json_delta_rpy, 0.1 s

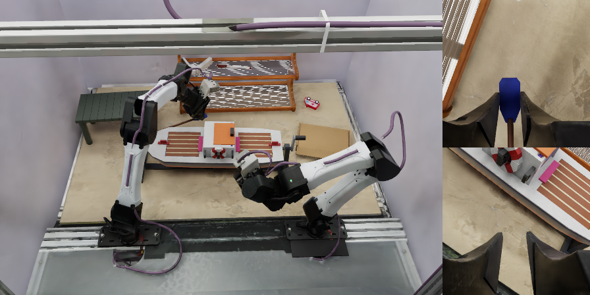R 109 -70 172, 84 44 -31, 52 -81 27, 32. L 487 69 87, 28 -60 -75, -91 -41 -2, 25. Camera -638 29 1172, 66 -2 -75, -4 -100 0

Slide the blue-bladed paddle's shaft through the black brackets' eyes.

{"right": {"grip": 0.36}, "left": {"position": {"x": 0.5, "y": -0.2, "z": 0.1}, "rotation": {"roll": 0.1, "pitch": 0.1, "yaw": 0.0}, "grip": 0.00}}
